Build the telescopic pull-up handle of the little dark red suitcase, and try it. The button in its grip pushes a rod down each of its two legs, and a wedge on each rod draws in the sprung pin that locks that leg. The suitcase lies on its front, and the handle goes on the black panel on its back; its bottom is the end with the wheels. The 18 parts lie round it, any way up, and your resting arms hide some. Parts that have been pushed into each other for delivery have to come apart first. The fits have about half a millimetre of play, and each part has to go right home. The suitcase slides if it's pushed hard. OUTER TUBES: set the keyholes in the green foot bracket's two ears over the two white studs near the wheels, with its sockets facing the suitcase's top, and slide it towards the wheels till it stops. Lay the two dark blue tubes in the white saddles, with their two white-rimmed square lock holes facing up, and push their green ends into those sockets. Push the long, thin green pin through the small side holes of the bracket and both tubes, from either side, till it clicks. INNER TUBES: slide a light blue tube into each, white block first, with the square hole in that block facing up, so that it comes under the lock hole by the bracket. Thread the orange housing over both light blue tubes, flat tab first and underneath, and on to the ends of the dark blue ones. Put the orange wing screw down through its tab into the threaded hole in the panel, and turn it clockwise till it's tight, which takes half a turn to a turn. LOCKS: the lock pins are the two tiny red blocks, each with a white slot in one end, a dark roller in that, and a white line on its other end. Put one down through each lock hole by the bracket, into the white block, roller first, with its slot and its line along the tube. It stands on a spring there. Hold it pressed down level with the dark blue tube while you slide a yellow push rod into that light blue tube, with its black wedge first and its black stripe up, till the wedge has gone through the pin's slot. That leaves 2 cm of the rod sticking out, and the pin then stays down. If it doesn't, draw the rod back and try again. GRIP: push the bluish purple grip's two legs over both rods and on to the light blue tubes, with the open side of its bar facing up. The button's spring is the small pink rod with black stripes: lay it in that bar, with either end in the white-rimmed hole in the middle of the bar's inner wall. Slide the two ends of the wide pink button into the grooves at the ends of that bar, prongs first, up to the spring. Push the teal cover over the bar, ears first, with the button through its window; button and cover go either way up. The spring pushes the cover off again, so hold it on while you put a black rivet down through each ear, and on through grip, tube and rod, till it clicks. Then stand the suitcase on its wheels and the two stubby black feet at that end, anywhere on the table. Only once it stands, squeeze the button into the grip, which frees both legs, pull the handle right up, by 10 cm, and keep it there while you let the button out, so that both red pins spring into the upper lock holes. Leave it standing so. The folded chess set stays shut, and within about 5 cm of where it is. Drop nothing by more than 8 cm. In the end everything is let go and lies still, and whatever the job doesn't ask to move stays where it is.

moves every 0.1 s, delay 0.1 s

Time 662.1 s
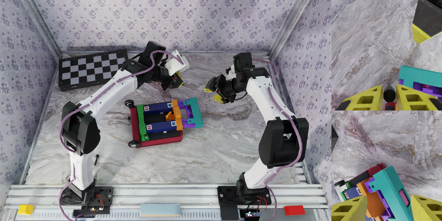C559 R545702388448581527570559460045 L517686393567567531541500409011

R508529482459532503500 L494535476484482526490
R505529481458531503500 L487532486489486519490
R503528481458531503500 L485529494492489514490
R498526481459530503500 L486528499494493510490
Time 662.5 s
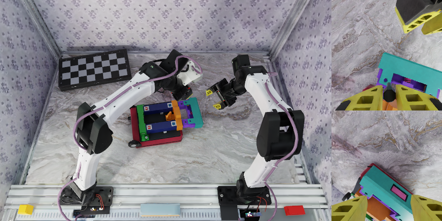C559 R546710384450586512549539422045 L520694385549583529553499415011

R494524480460528504500 L489530499495495508490
R491520481464525504500 L490529499495496507490
R490518483468521504500 L492524499496497505490
R486515485475516503500 L495514502498498503490
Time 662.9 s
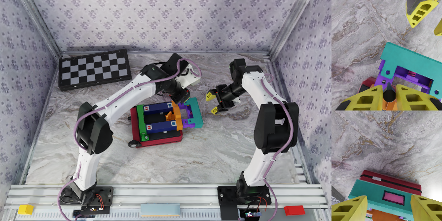C559 R546715381448585501529519406045 L518698384544585528555499417011

R482514486479511502500 L497510503498498502490
R479513486483507501500 L497508503498498502490
R476515486486504500500 L497508502498498502490
R483515488488503500500 L498507502
